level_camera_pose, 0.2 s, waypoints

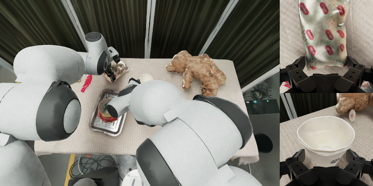R 29 807 395, 46 58 67, 82 1 -57, 85. L -199 807 459, 0 100 0, 65 0 -76, 85. Camera 837, -1 92 39, 100 1 0
R507702349546558567582501443085 L450702365500600500565500424085

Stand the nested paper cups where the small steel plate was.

R507702348546558567582501443085 L451702365500600500565500424085
